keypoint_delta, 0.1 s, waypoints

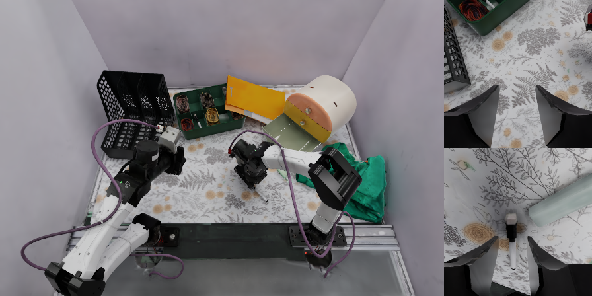R 106 927 390, -11 98 14, 77 0 64, 35. L -169 743 416, 38 49 78, 90 0 -44, 45. Camera 955, -2 86 52, 100 2 0

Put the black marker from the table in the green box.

R498511504497500495503501501 L501499500502502499493501502
